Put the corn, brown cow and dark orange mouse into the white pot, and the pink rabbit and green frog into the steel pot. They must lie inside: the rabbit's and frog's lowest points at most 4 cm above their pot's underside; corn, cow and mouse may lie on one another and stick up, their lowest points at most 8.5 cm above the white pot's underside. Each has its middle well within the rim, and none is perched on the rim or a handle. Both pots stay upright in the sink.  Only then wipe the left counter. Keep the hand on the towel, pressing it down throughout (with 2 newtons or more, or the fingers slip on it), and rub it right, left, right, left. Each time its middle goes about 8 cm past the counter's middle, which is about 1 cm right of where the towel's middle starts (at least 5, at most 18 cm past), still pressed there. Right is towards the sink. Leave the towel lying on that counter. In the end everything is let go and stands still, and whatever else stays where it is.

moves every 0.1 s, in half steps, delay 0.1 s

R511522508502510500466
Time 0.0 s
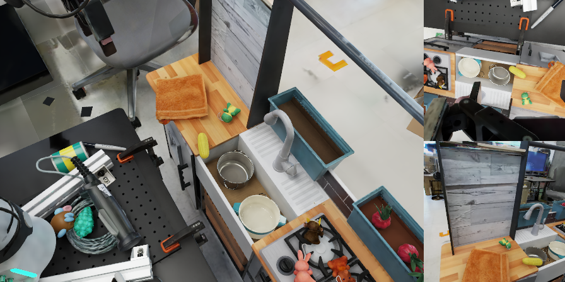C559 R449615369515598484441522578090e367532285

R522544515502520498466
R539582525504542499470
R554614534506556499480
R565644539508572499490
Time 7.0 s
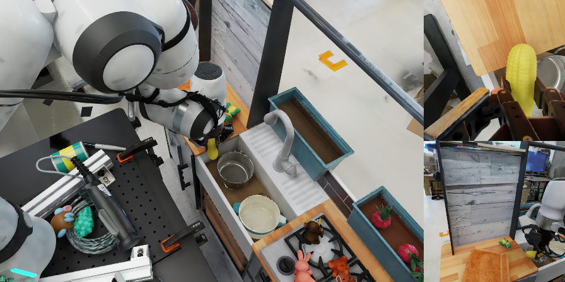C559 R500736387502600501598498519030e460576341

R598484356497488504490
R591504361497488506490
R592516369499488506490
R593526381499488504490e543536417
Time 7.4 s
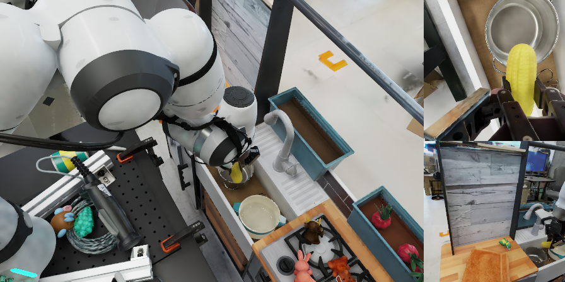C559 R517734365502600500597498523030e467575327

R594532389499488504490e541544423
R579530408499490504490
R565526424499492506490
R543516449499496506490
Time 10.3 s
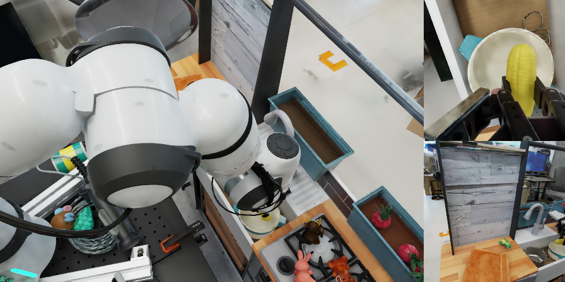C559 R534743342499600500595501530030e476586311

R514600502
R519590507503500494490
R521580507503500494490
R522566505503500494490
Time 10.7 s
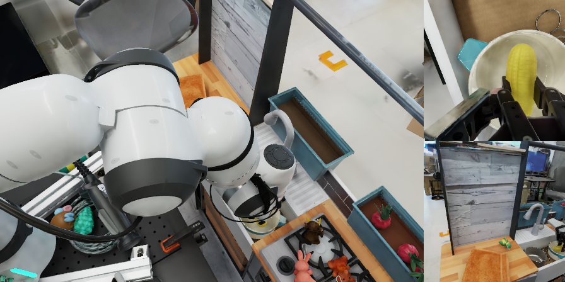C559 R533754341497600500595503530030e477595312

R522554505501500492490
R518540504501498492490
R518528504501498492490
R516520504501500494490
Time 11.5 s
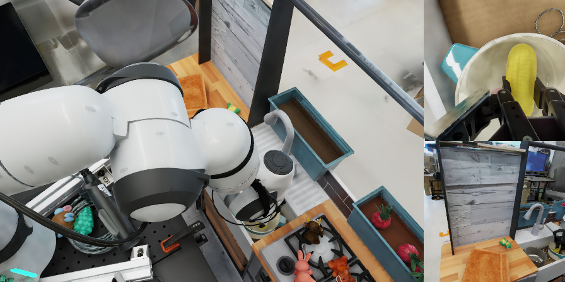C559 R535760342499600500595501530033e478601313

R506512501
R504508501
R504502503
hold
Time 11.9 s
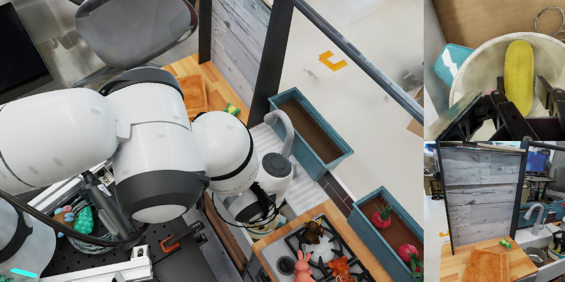C559 R535762342500600500595500530042e478603313

hold
hold
R496498497
R496498497
R496498499
R496498499
R496498499
R496498499
R496498499
R496498499
R496498499
R496498499
R496498499
R498498500
R498496500
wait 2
R493476495
R487456492
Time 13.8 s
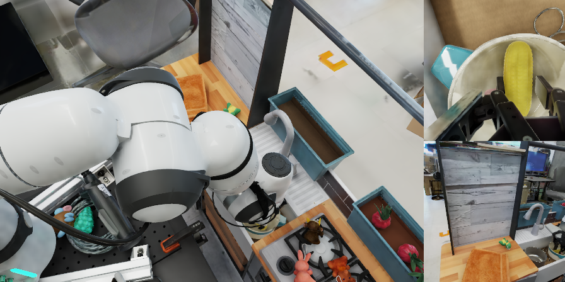C559 R535762342500600500595500530042e478603313

R496418485502500498500
R507386481
R531358468503500496532
R546340456504500497533
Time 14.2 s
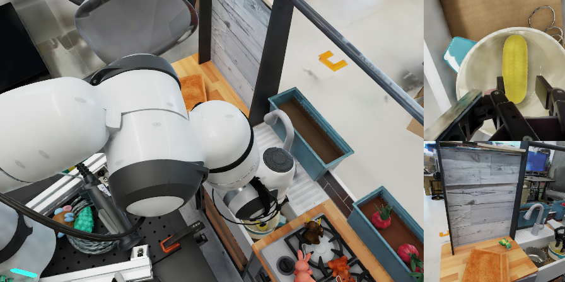C559 R537753341501600500595499530043e477595312

R560338445504498499529
R569342439504496501519
R583356435504494501510
R594368434504494501500
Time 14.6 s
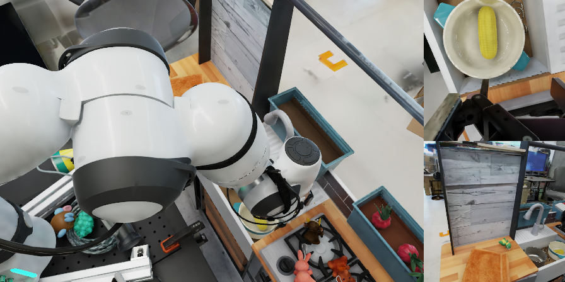C559 R548730333504600501596496529074e475580305

R596414444504494501500e496484457
R599456455506494499500e510522469
R572500475504494499500
R548528490504494499500
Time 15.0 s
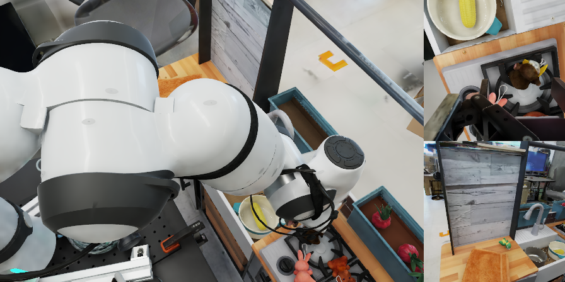C559 R560715324506600502595494529074e473573299

R529536498
R522532499
R523520497
R525512497
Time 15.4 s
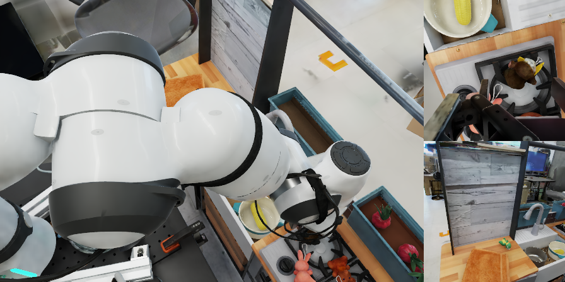C559 R562718323505600502595495530074e474576298

R525508497
R523508497
R518510498
R512510498
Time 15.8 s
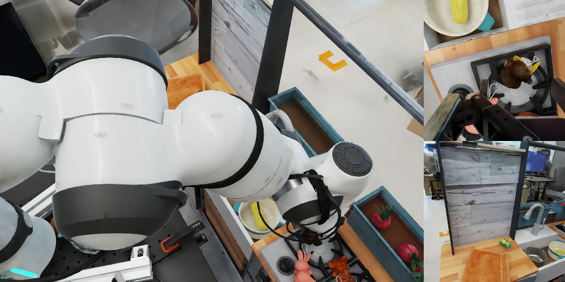C559 R564718323506600502595494531074e474577298

R506506499
hold
hold
R496496501
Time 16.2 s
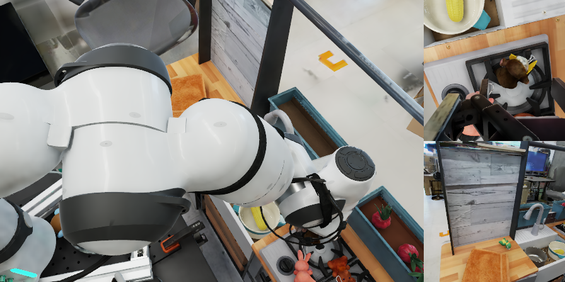C559 R566720323506600503595493531074e475580298

R496496501
R496496499
R496496499
R496496497
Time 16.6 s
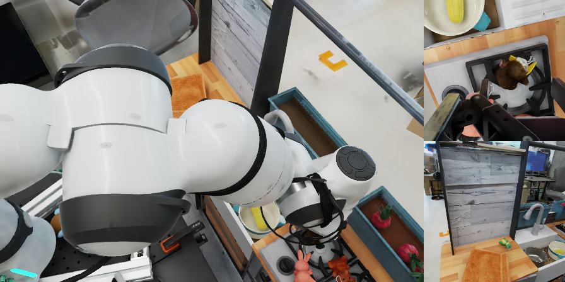C559 R565720323506600504595493531074e475580298

R496496497
R496496497
R496496497
R496514499505516495494
R496532501510530487494
R500554502510528487500
R502572502505518491500
R506574503503510492500
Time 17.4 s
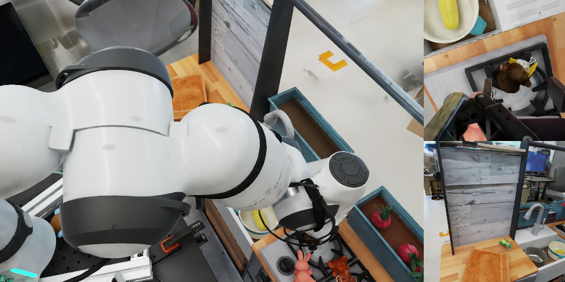C559 R565723323509599506597490523068e475581297

R513568506501508494500
R521554507501506492500
R525544507499506492500
R524532505499504492500
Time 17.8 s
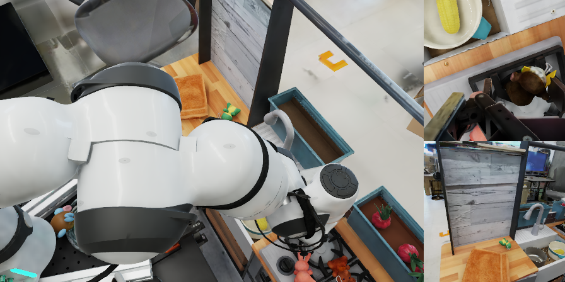C559 R563731323509599507597490520068e477586297

R522522505499504494500
R520516505499504494500
R518514504499504494500
R516514504499504494460
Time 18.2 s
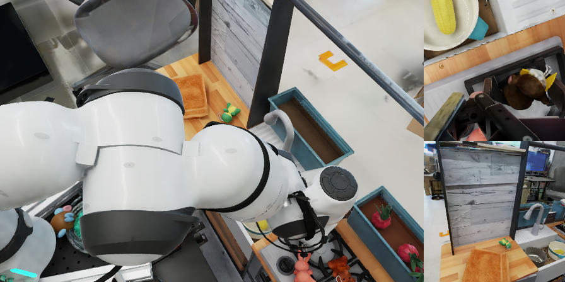C559 R564732324509599508597489520068e478589297

R514514504499504494460
R512512504499502496460
R508510503499502496460
R502506500498502498460
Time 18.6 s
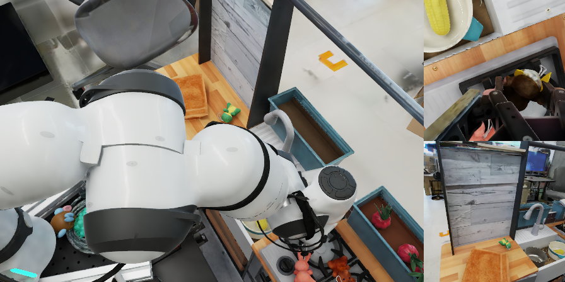C559 R566733324511599507597487519039e478590298

R496506499498500500466
R492506497500500502475
R490506497500500502478
R492504497500500502478
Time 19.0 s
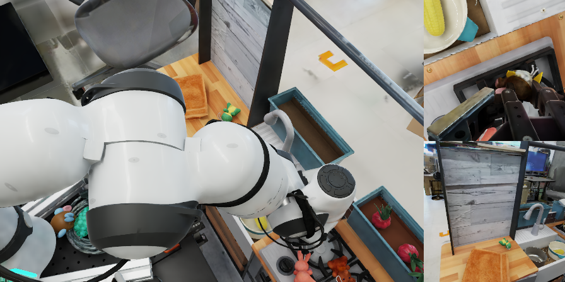C559 R567734324513599507597486519022e478590299

R492504497500500502478
R492502497
R492502499
R492502499
R492502499
R494502499
R494502499
R494502499
R494500499
R494500499
R494500499
R484478498
R472454496499500504490
R451424507497500508490
R433396519496500512490
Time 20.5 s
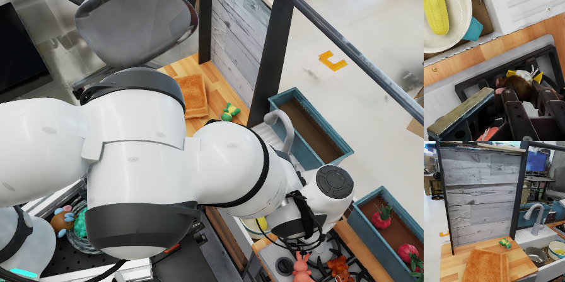C559 R565733324512599507597487518022e478589299

R400416537492500517490
R367444557491500525490
R354490567489498523490
R365522575490498515490e480466572
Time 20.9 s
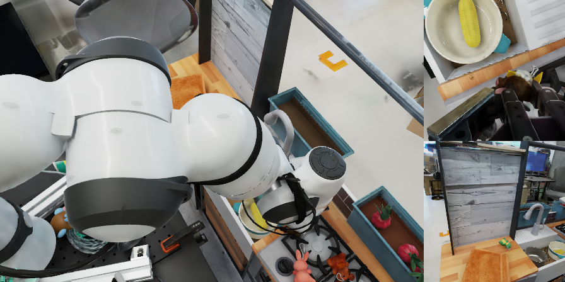C559 R551728330502600505598497518022e475579302

R395542561490498511490e490494571
R423550546491500507490
R467540532496500503490
R497534520
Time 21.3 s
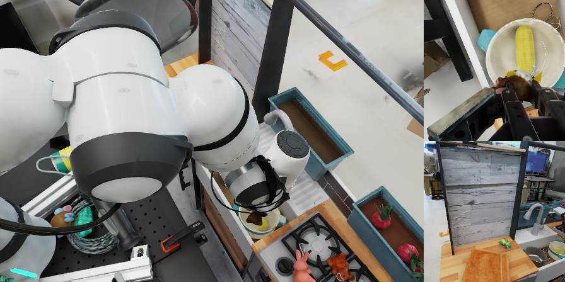C559 R529736339490600499598510520022e474578310

R522516513
R537502511503502492490
R545492514503502492490
R548486519503502490490
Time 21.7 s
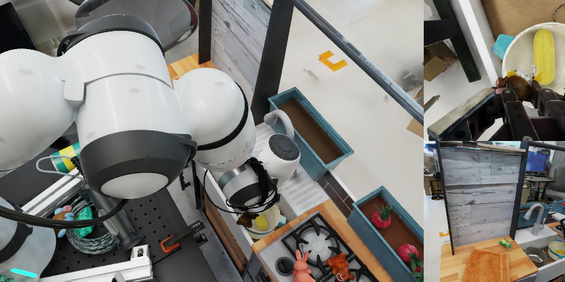C559 R525741338487599497597513519022e474581312

R548486519503500490490
R544488518503500492490
R538490517503500492490
R524494513
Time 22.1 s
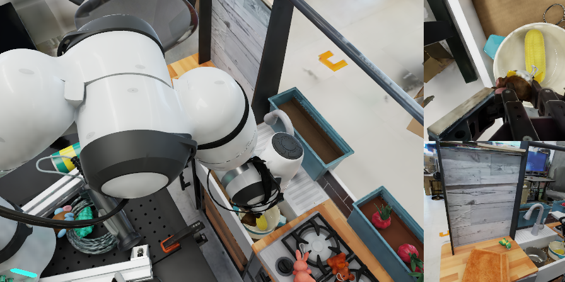C559 R528740339489599498598511518022e474581313

R511500508
R504504501
R499504496
R499502496
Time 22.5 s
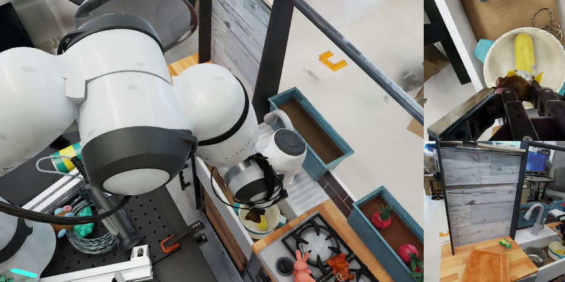C559 R531739341491600499598509518022e474581313

hold
hold
hold
hold
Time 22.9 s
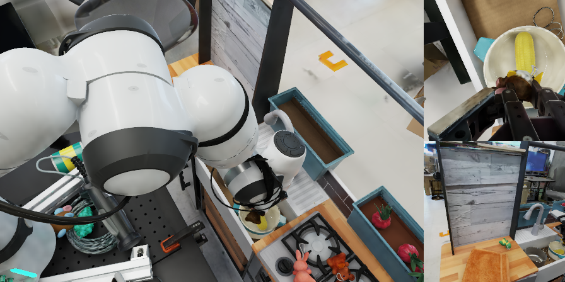C559 R531740341491600499598509519022e474582313

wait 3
R498518502
R498540502
R498562502
R502578502
R504580501
R508574501
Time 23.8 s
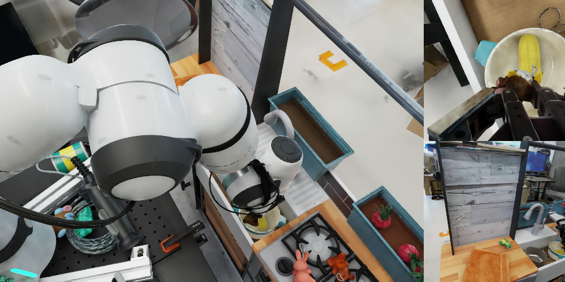C559 R529746341491600499598509519022e476586314

R508562501
R510548501
R510532501
R510520501
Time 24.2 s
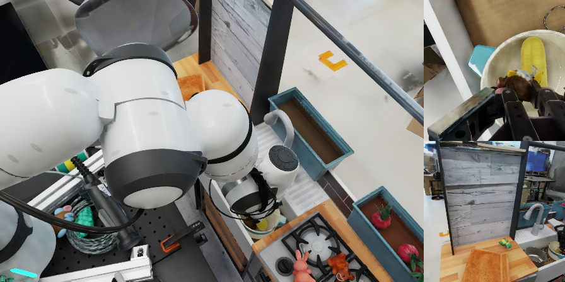C559 R529754341491600499598509519022e477594314

R508512501
R506508499
R504508499498500500521
R502510498498500500521
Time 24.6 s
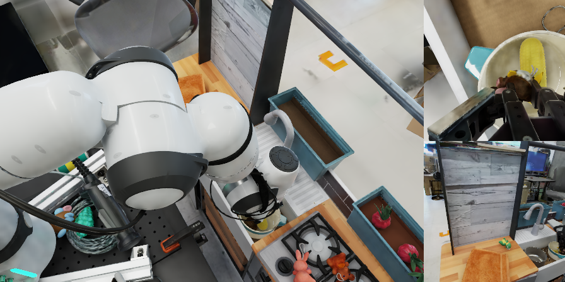C559 R530755341491600500598509519022e477595314

R502508498498500500521
R500508498498500500512
hold
hold
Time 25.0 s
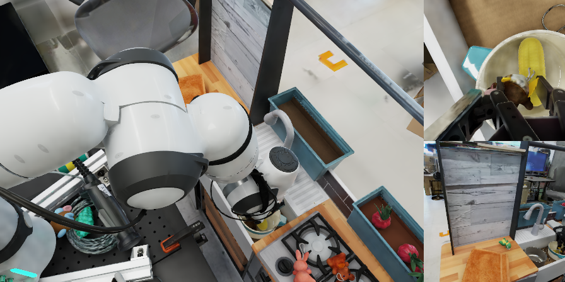C559 R530756341491600499598509519042e477596315

hold
hold
hold
hold
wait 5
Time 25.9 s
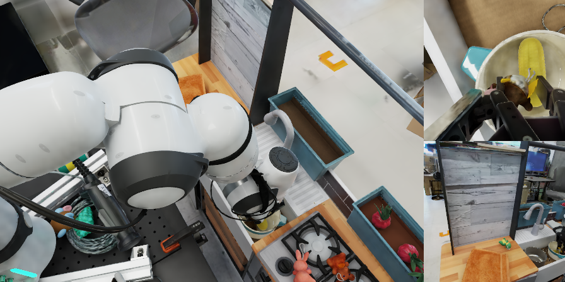C559 R531756341491600499598509519042e477596315

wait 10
R497478496
R491458491500498498500
R510428473503498494528
R526404457503498490528
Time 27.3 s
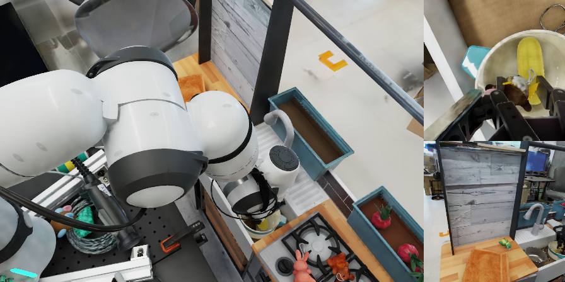C559 R531754341492600499598508519044e477594315

R558394427506498489524
R579392406506496489515
R596404388506494489506
R603416383507494491500
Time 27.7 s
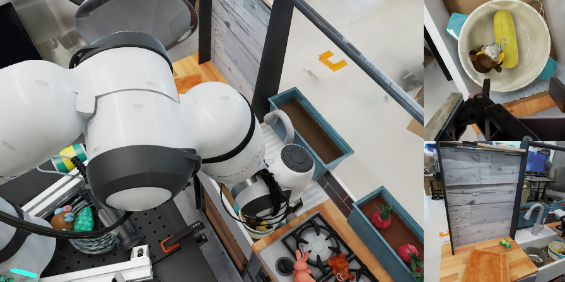C559 R542740331499600500598501518070e476584309

R606432385507494493500
R614442388507494495500
R619450393507494495500
R621456397507494493500e508536441
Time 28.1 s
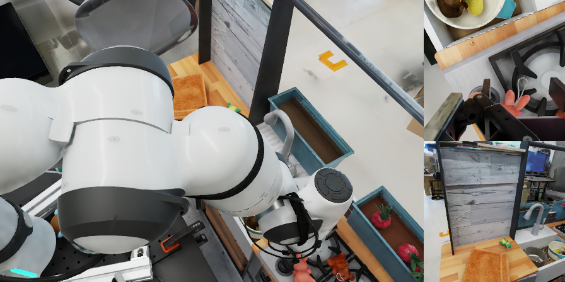C559 R558727313504600501598496518070e475580297

R610466414507494493500e510542453
R598478428509494495500
R575492456508496497500
R558500475508496499500
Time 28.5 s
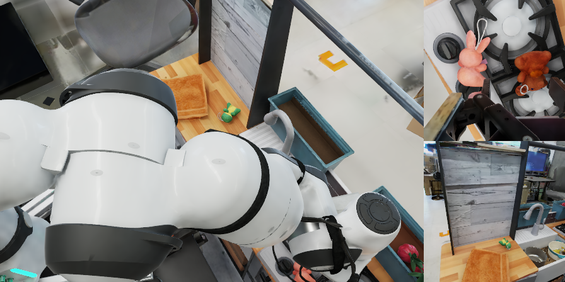C559 R574718297509600501598491520070e475582290

R538510491508496501500
R524516501508496501500
R514518504508498501500
R510518503508498501500
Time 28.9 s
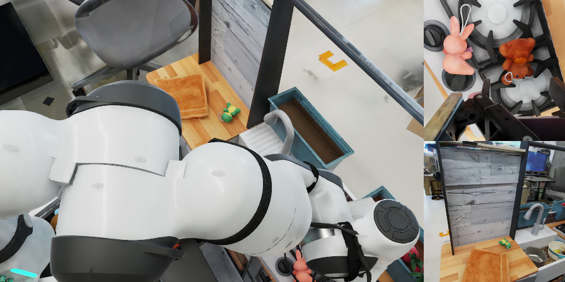C559 R578717296510600502597490520070e476584289

R508516501508498503500
R508514501508498501500
R506512499506498501500
R504510499
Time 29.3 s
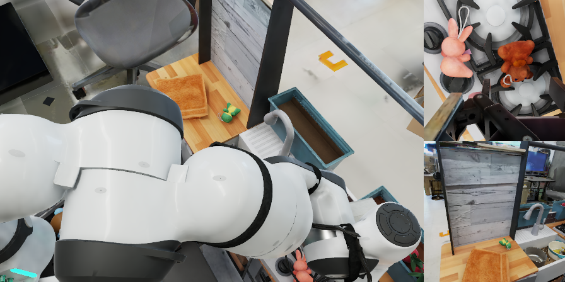C559 R578718296509600504597490520070e476586289

R502506500
hold
R500498502
R498496502
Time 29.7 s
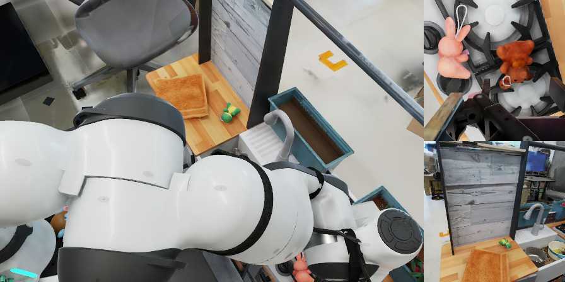C559 R579720296509599505597490521070e477588288

R498496500
R496496499
R496496499
R496496499
R496496499
R496496499
R497502506501486496500
R496508514501472492500
R498526514501476492500
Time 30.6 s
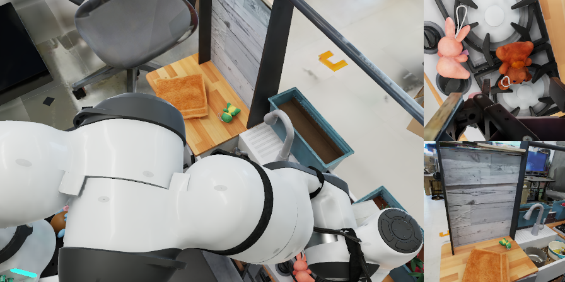C559 R579720296509599506597490524070e477588288

R500542512501484492500
R505556507499492494500
R512566504499496494500
R518564502499496494500
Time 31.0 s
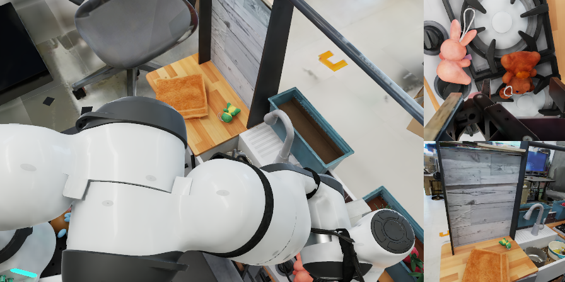C559 R577724298509599507595489531070e477590287

R524560501499496492500
R526550501497498492500
R526542501497498492500
R526530501497498492500
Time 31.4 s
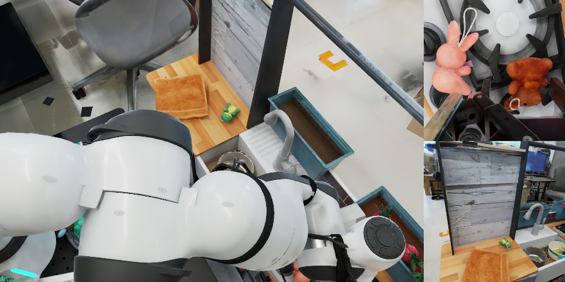C559 R577731299508599508594489531070e478595287

R524520499497498492500
R523514497497498494500
R519512496497498494500
R516512498497498494460
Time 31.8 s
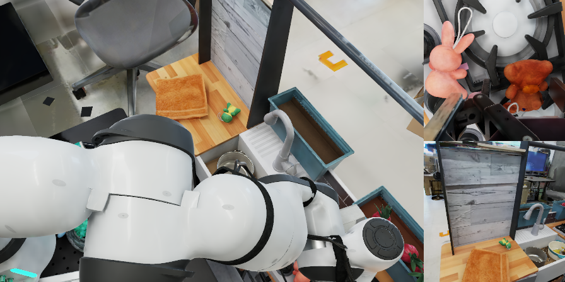C559 R578732299509599508594489531070e478598288

R514512498497498494460
R512512498497498494460
R510508499499498496460
R506504499498500498460
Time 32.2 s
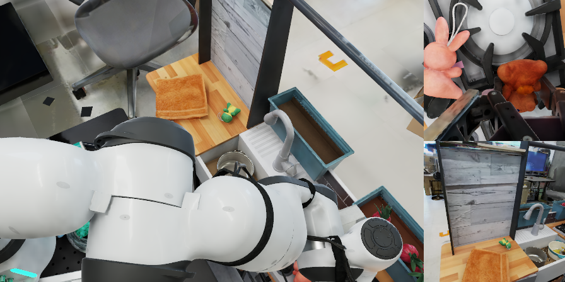C559 R580733299511599507594487533042e479599288

R502502500500502500463
R500502500500502500463
R498502500500502500463
hold
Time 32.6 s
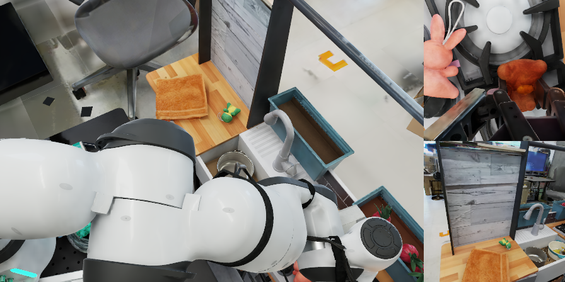C559 R580734299512599507593486533037e479600288

hold
hold
hold
hold
